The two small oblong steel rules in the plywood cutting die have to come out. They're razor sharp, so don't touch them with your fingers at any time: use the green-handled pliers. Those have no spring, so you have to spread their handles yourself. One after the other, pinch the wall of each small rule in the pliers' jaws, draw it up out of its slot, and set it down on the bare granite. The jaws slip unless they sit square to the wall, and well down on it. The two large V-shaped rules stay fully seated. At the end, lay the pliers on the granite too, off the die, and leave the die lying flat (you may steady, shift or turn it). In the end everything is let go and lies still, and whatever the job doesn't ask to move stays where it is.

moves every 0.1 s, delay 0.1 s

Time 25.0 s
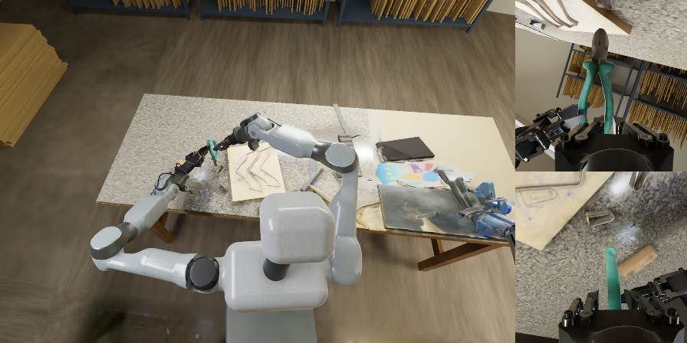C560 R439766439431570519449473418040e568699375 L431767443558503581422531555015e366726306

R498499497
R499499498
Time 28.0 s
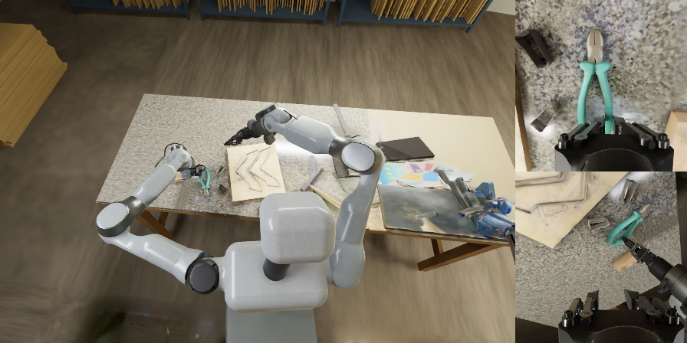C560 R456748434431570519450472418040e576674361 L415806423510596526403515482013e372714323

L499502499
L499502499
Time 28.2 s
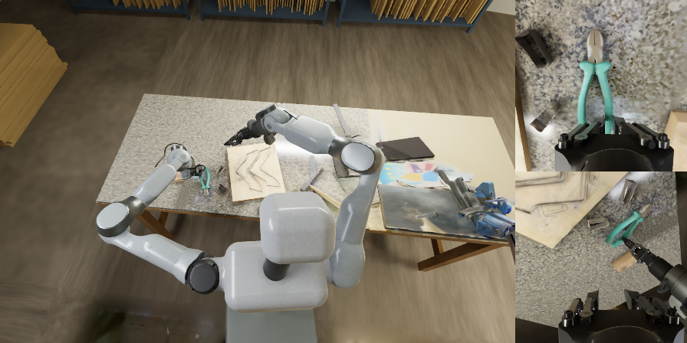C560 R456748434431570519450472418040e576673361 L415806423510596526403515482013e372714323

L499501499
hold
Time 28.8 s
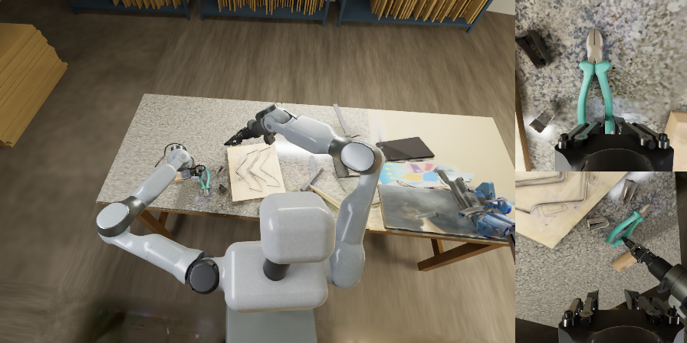C560 R456748434431570519450472418040e575673361 L415807422510596525403515482015e372714323

L500500500500500499516
L500500500500500499505
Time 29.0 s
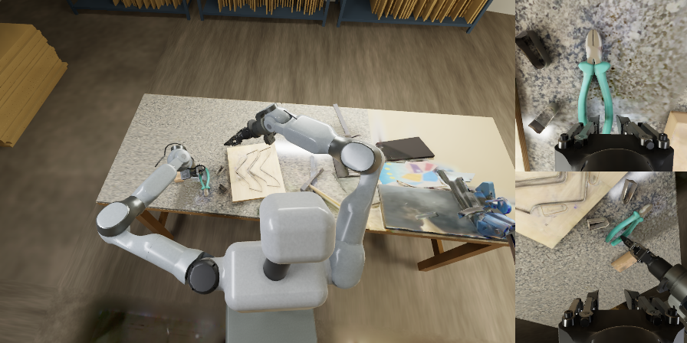C560 R456748434431570519450472418040e575673361 L415807422510596525403515482030e372714323

hold
hold
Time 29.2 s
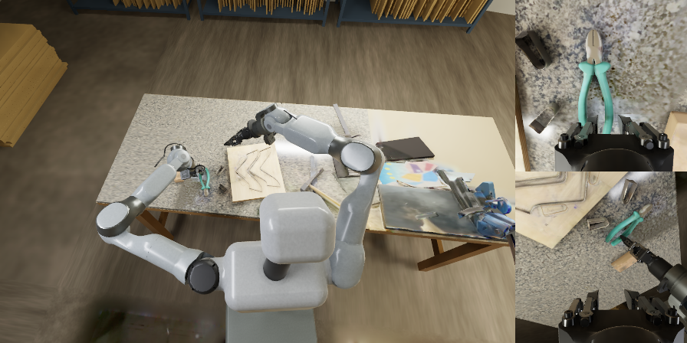C560 R456748434431570519450472418040e575673361 L415807422510596525403515482031e372714323

hold
L500494500
L500488500
L500472502
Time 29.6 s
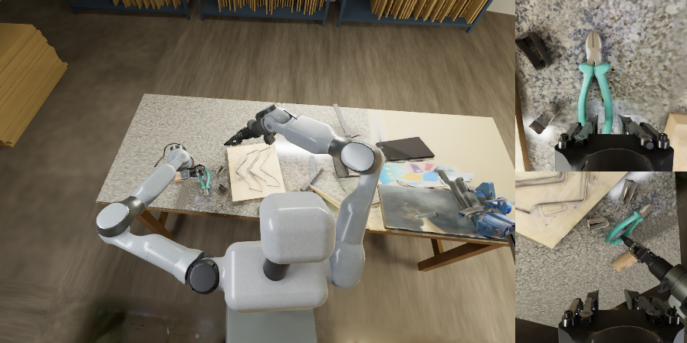C560 R456748434431570519450472418040e575673361 L414805422510596524403515481031e372713323

L501462501e503473496
L502457503e509455497
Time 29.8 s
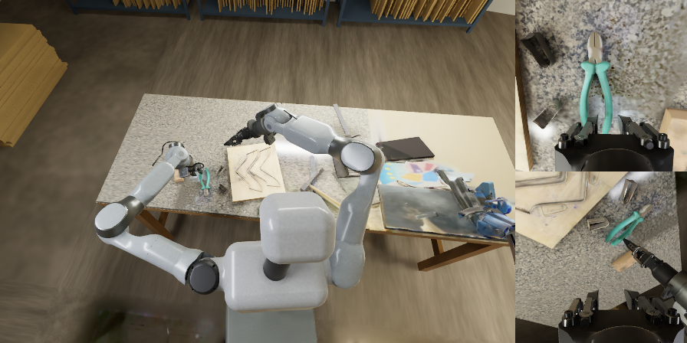C560 R456748434431570519450472418040e575673361 L415798422511596525403516481031e373708322

L500461501
L497477500
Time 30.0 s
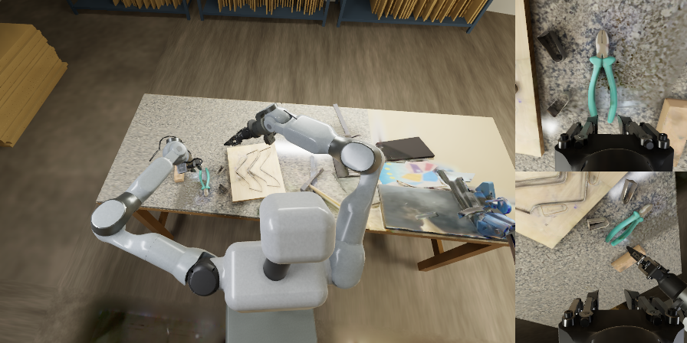C560 R456748434431570519450472418040e575673361 L416790423512596525403516482031e375700322

L496492499
L498502498
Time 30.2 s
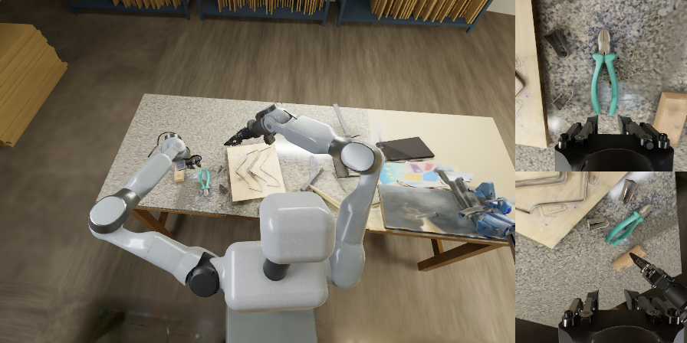C560 R456748434431570519450472418040e575673361 L415788423511596525403515482031e376696322

hold
hold
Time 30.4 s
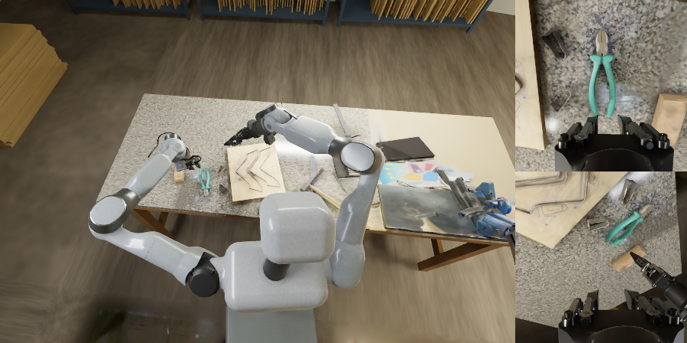C560 R456748434431570519450472418040e575673361 L415788422511596525403515481031e376695321

hold
hold
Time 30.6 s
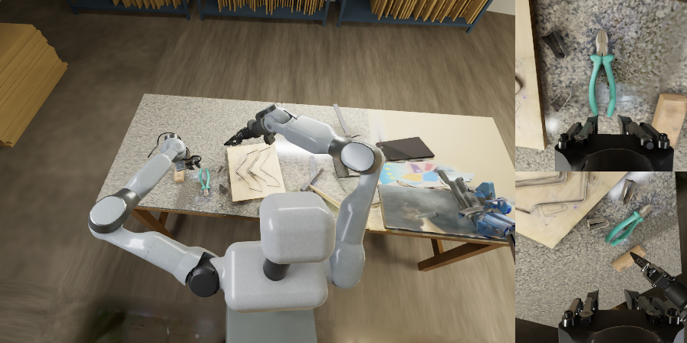C560 R456748434431570519450472418040e575673361 L415788422511596525403515482031e376695322

hold
hold
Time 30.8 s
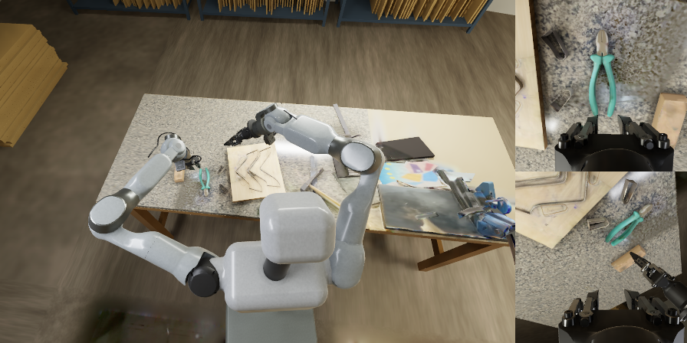C560 R456748434431570519450472418040e575673361 L415788422511596525403515482031e376695322

hold
hold
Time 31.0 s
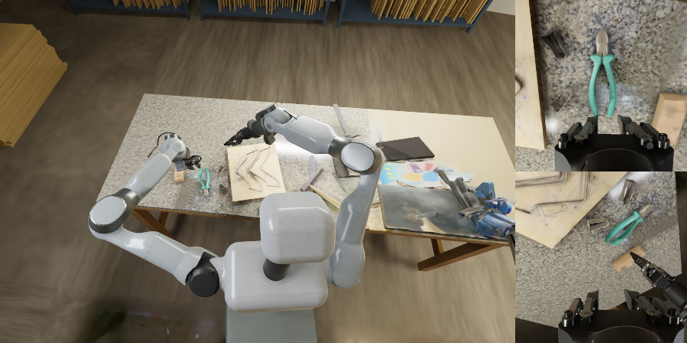C560 R456748434431570519450472418040e575673361 L415788422511596525403515482031e376695322

hold
hold
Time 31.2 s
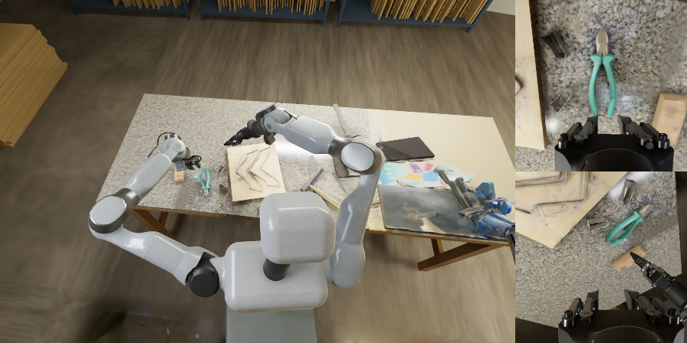C560 R456748434431570519450472418040e575673361 L415788422511596525403515482031e376695322

hold
hold
